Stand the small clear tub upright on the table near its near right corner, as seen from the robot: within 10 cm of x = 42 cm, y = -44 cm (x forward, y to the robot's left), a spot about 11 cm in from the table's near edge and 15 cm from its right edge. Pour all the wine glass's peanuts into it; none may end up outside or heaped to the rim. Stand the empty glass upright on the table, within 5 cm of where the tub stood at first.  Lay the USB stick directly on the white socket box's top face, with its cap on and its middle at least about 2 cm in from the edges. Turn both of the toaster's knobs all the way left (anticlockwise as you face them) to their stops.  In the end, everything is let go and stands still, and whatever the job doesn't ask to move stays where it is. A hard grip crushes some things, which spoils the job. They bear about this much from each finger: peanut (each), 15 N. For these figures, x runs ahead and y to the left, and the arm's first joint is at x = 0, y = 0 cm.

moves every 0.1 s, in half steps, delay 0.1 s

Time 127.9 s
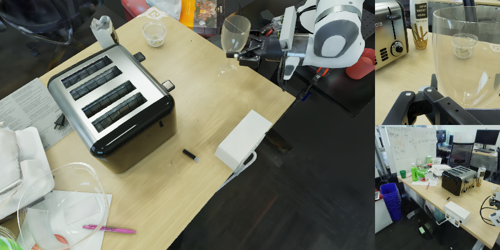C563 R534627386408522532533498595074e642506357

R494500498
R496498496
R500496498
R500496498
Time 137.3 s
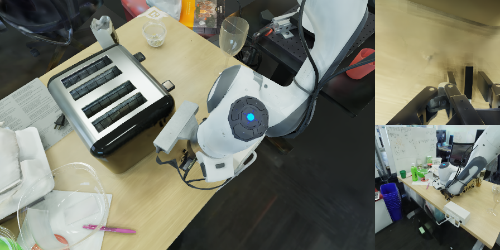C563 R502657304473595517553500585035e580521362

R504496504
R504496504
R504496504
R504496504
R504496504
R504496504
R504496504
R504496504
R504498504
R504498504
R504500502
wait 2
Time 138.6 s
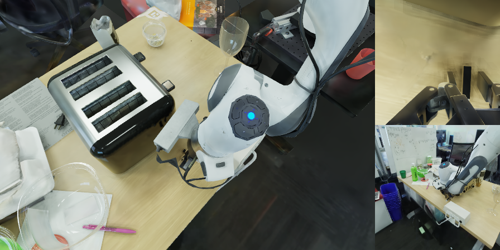C563 R502657305473595517553500585035e580521362

hold
hold
R500500498500500500465
R500500498500500500465
R500500498500500500469
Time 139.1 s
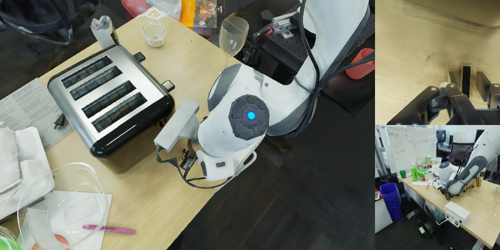C563 R503657305474595517553500585021e580521362

R500500498500500500478
R500500498500500500488
R500500498500500500490
R500500498500500500490
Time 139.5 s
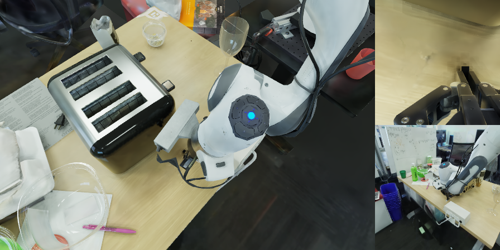C563 R503657304474595517553500585009e580520362

R500500498500500500490
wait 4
R500490500
R500480500
R500456500
R502436502
R506436508
R508442510
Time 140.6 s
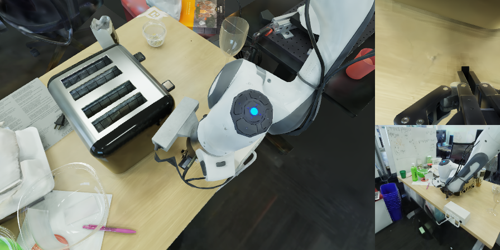C563 R501650303472595516554502584009e581517363

R511464514
R511484514
R511498514
R510502512
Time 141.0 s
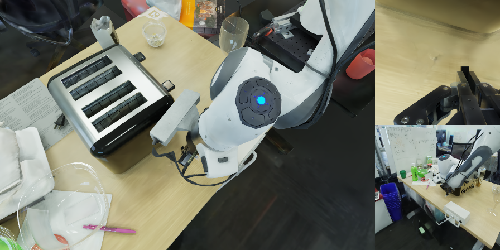C563 R502645303472595516554502584009e582514365

R508502510
R506500510
R504498508
R502498506
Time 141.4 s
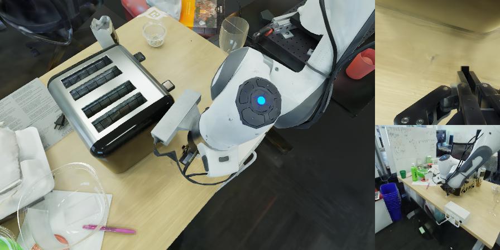C563 R502646304473595517554501584009e582514365

R502498502
hold
hold
hold
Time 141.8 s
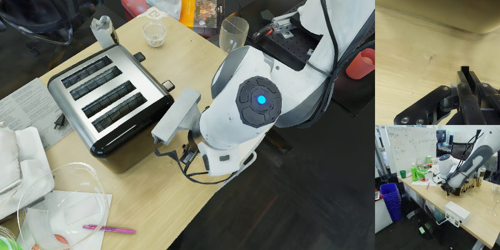C563 R503646304473595517553500585009e582513365

hold
R508494500
R518486503498502498491
R544466506498504498491
R566446508498506498491
R603426516496508498491
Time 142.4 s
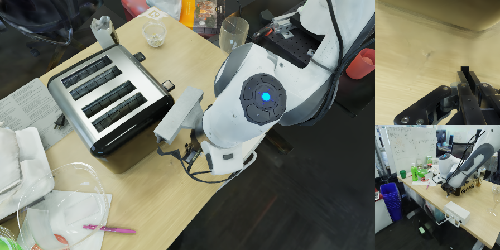C563 R506643305474595517553499585009e585509367

R633410523496510498491
R649426531498508500491
R653444542500506502491
R628480545502502504491
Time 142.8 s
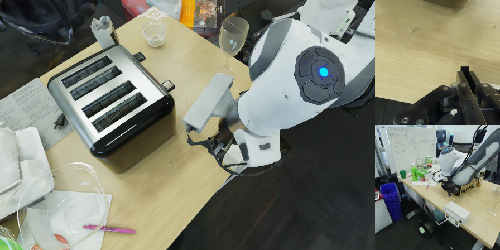C563 R525633306476596516553499585009e593497370

R603508542
R557532528
R521548515496502506491
R496548504494504506491
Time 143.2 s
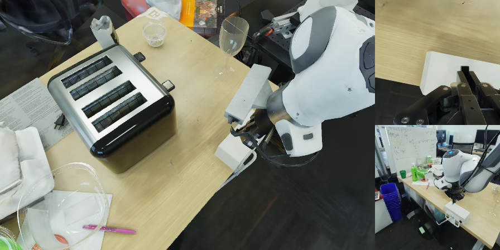C563 R540635312476595519552496585009e599492373

R486546495494504506491
R482542487494504506491
R483540483494504506491
R483532481494504508491
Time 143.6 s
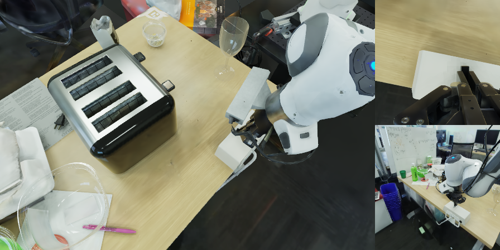C563 R541639314477595519552496585009e598493372

R483524481494504508491
R481516481494504508491
R483512479494504506491
R483512479494504506491
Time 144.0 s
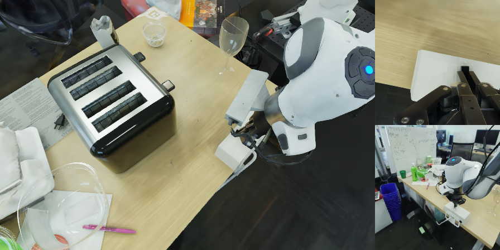C563 R541641314476595518552496585009e598494371

R483512481496504506491
R485512483496502506491
R487510485
R490506488
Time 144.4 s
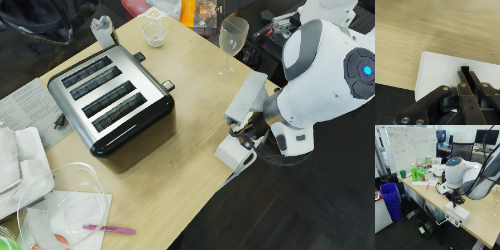C563 R539642312475595517553500585009e598495370

R494502494
R496500496
hold
hold
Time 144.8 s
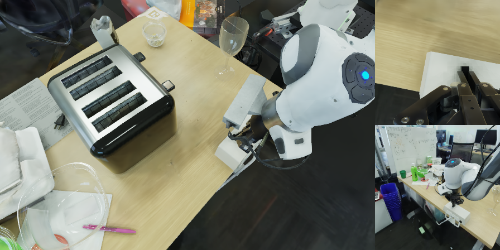C563 R538642311474595516553500585009e598496369

R502498504
R502498504
R502498504
R502498504
R502498504
R502498504
R502498504
R502498504
R502498504
R502498504
R502498504
R502498504
R502498504502500500524
R502498504502500500524
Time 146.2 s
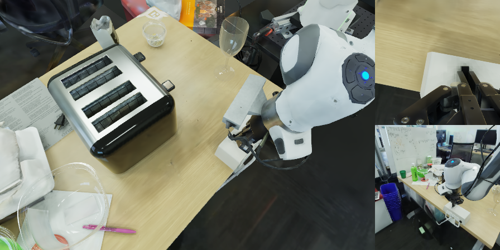C563 R538642311474595516553500585010e598496369

R502498502500500500523
R502498502500502500514
R502498502500502500505
hold
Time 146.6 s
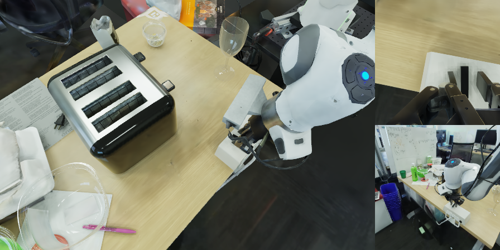C563 R538642311474595516553500585033e598496369

hold
hold
hold
hold
hold
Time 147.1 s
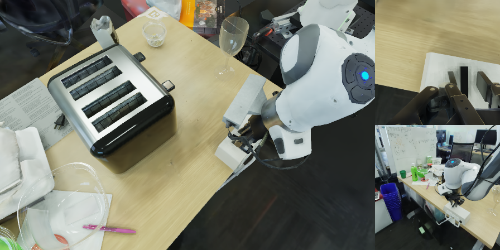C563 R538642311474595516554500584033e598495369

hold
R504492498
R506484498
R510464494
R516448491
R525428485
R531414483
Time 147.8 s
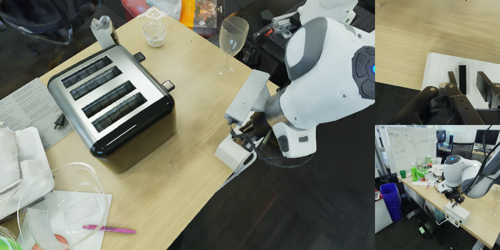C563 R539636310473595517554500584033e600492372

R535412483
R535414485
R530434489
R524452493
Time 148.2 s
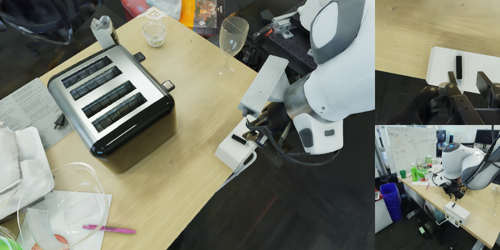C563 R542623308472594517554501584033e604487377

R518476497
R512492498500496494500
R510502498500496494500
R508506496500496494500
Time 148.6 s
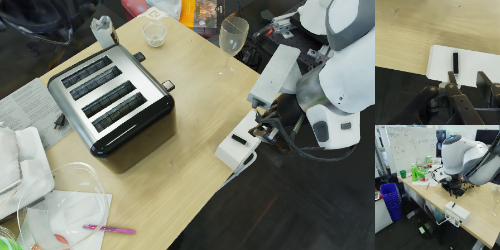C563 R544619308472594517555501584033e605484380

R508504494500496494500
R506504494500496494500
R504504494
R502502494
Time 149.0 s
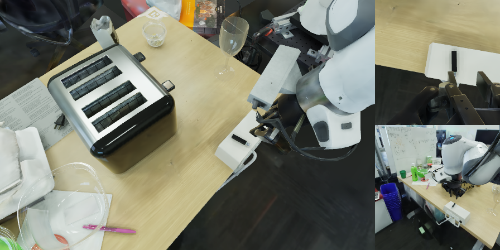C563 R545619308474595517554500584033e605484380

R498502496
R496502496
R496500498
R496500498
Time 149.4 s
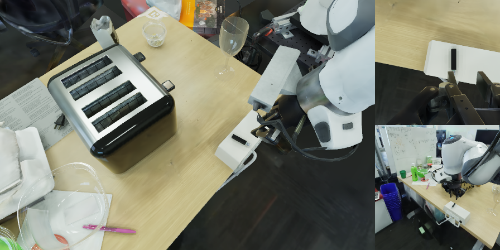C563 R545619308474595517553500585033e605484380

R496500496
R496500496
R496500496
R498502496
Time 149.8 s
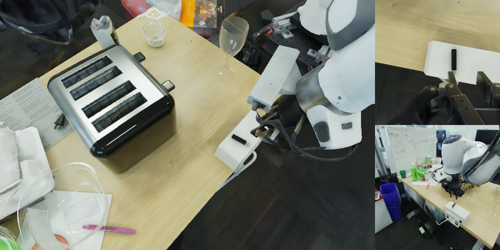C563 R545619308474595517553500585033e605484380

hold
R498504498
R498504500
R498504500
R498504500
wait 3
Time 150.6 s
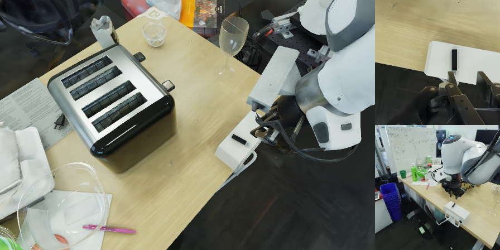C563 R545620308474595517553499585033e605484379

hold
hold
hold
hold
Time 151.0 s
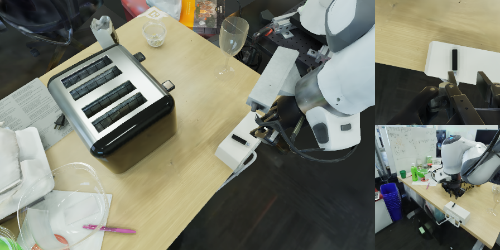C563 R544620307474595517553499585033e605485379

hold
hold
hold
hold
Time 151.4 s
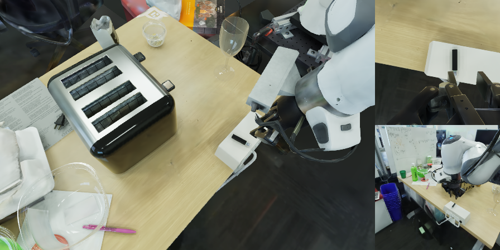C563 R544620307474595517553499585033e605485379

hold
hold
hold
hold
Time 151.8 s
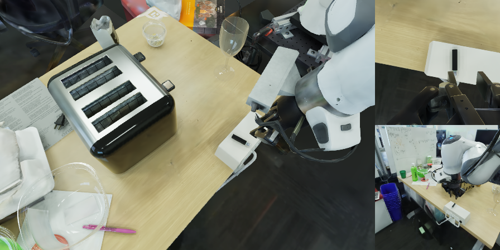C563 R544620307474595517553499585033e605485379

done
